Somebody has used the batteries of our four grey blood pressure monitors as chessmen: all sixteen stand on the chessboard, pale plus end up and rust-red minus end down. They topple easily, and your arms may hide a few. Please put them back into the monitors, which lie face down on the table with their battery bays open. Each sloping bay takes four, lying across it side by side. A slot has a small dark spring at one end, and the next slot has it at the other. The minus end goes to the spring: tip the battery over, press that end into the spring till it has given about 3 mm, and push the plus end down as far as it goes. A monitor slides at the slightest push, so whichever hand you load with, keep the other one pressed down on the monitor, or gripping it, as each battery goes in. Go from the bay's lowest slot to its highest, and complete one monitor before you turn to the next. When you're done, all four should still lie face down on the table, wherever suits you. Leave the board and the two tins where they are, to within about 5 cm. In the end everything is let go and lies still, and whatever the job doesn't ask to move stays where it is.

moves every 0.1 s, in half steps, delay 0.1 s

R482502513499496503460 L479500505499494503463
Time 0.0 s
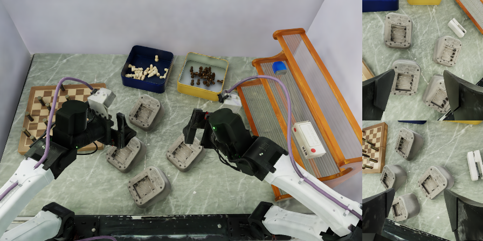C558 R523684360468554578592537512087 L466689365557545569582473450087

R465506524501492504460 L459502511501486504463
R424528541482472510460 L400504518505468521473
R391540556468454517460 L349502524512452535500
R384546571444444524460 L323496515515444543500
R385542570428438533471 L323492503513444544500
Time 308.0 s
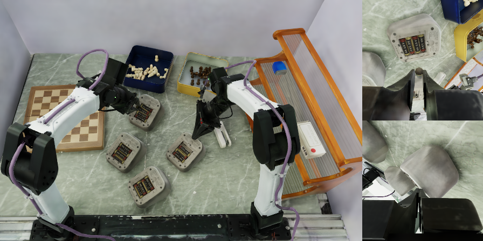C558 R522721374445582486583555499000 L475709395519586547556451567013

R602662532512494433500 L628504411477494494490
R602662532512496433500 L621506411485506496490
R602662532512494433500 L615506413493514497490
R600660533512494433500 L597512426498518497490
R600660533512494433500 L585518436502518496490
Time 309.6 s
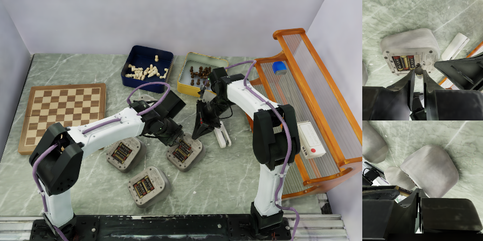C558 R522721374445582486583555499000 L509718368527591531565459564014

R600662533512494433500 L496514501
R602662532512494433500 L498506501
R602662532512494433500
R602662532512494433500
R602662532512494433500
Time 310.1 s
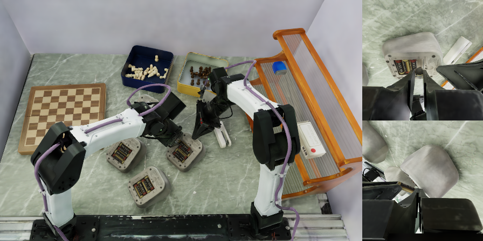C558 R522721374445582486583555499000 L509720369525592531564460565014

R602662532512494433500
R602662532512494433500 L504502502
R600660533512494433500 L506506505501500497490
R600660533512494433500 L507512507
R602662532512494433500 L510516508
R602662532512494433500 L508520504498500501490
R602662532512494433500 L504522502
R600662533512494433500 L504520502
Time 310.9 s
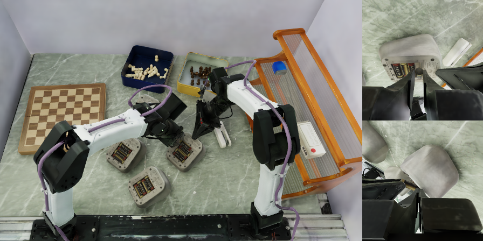C558 R522721374445582486583555499000 L510722370525591532564460565014

R602662532512494433500 L504514502497500499490
R602662532512494433500 L503506501
R602662532512494433500
R600660533512494433500
R602662532512494433500
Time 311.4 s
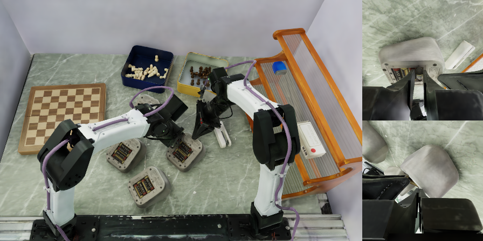C558 R522721374445582486583555499000 L510725370525592531564461566014

R602662532512494433500
R602662532512494433500
R602662532512494433500
R602662532512494433500
R602662532512494433500
R600660533512494433500
R600660533512494433500
R602662532512494433500 L499506498501498502490
R602662532512494433500 L499510498
R602662532512494433500 L504516488500500500490
R602662532512494433500 L507520475496504501490
R602662532512494433500 L519522458489510498490
R602662532512494433500 L526522443482516495490
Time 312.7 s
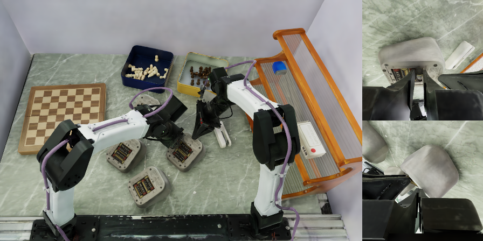C558 R522721374445582486583555499000 L510725370525592531563460566014

R600662533512494433500 L524530440477518492490
R600660533512494433500 L523540435470522489490
R602662532512494433500 L517548444469522490490
R602662532512496433500 L504554456469520494490
R602662532512494433500 L504550456474520498490
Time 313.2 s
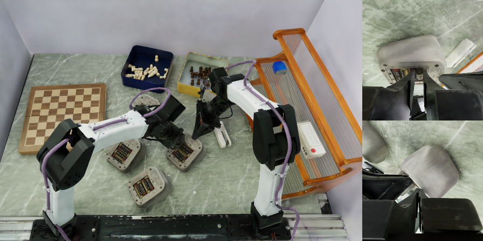C558 R522721374445582486583555498000 L511727369531591525562460568014

R600660533512494433500 L504546456480518502490
R602660534512494433500 L503546454483518504490
R602662532512494433500 L503546454485516506490
R602662532512494433500 L503544454485516506490
R602662532512494433500 L503544454485516506490
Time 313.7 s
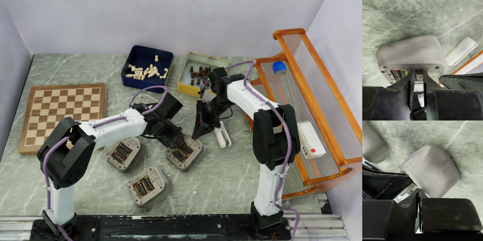C558 R522721374445582485583555499000 L511727369534591523562460568014

R602660532512494433500 L503546454485516506490
R602662532512496433500 L503546454486516507490
R602662532512494433500 L503520476492508503490
R600662533512494433500 L503494498502500499490
R602660534512494433500 L503494498502500499514
R602660532512496433500 L504496495502500499509
R602662532512496433500 L504496495500502500508
R602662532512494433500 L509494499
R600660533512494433500 L508492502
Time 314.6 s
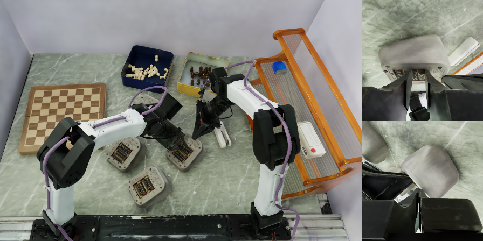C558 R522721374445582485583555498000 L511727369534592521562461568022

R602660534512494433500 L510492500
R600662533512494433500 L516450501512500489500
R602662532512494433500 L523406501521500481500
R602662532512494433500 L523404501520500479500
R602662532512496433500 L521408502518502480500
R602662532512494433500 L509442503512500489495
R600660533512494433500 L501478502505500497495
R600660533512494433500 L500500500500500500487
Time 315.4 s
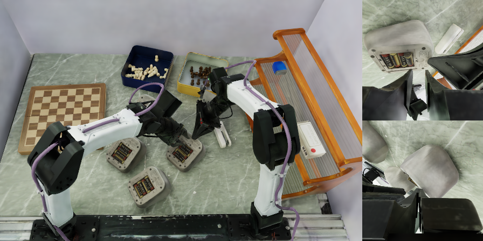C558 R522721374445582486583555498000 L514717369541587527559452565020

R602662532512494433500 L500512500498500504490
R602662532512494433500 L499534498495500506493
R602662532512496433500 L498556497491500511500
R602662532512494433500 L497566495489500512500
R600660533512494433500 L494564495487500514500
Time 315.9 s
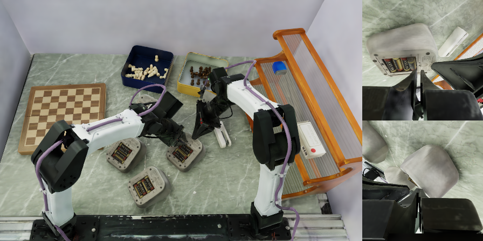C558 R522721374445582486583555498000 L514722369538589525561455566006

R600660533512494433500 L482568498493496517500
R602662532512494433500 L464580501494494526500
R602662532512494433500 L465572502495494525500
R602662532512496433500 L467570501495494525500
R602660532512494433500 L467570501495494525500
R600660533512494433500 L467570501495494525500
R602660534512494433500 L467570501495494525500
R602662532512494433500 L467570501495494525500
R602662532512494433500 L467570501495494525500
R602662532512494433500 L467570501495494525500
R586636530512494443500 L482526498498498511500
R573612528511494453500 L495484493500500500500
R551584521508496465500 L485460486
R531556513505498479500 L475438478
R516532506502500489500 L457412469498502501540
